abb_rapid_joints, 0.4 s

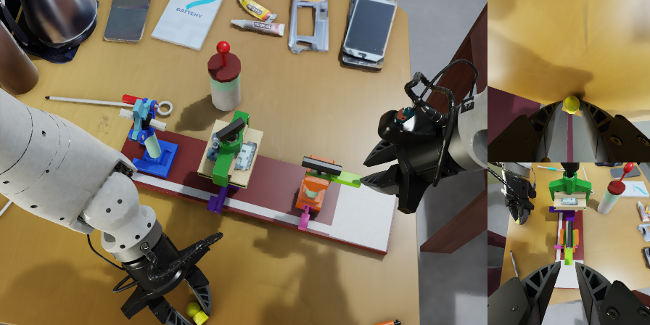R joints -9 -28 -4 -110 46 42 43, 385 -105 176, 7 49 -87, 98 -18 -2, 25. L joints -12 -65 78 -102 143 32 18, 191 125 13, -45 -48 -75, 75 -67 -1, 36. Camera 92 42 834, 40 4 -91, 11 -99 0
T_ROB_R: MoveAbsJ [-8.5,-27.8,-3.6,-110.0,45.8,42.4,43.5], vmax, fine, tool0;
T_ROB_R: g_MoveTo 24.7;
T_ROB_L: MoveAbsJ [-12.4,-65.3,78.3,-101.7,143.5,32.2,17.9], vmax, fine, tool0;
T_ROB_L: g_MoveTo 36.4;

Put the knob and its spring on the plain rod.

T_ROB_R: g_MoveTo 25.2;
T_ROB_L: MoveAbsJ [-12.2,-65.4,78.2,-102.0,143.8,31.5,17.2], vmax, fine, tool0;
T_ROB_L: g_MoveTo 0.0;
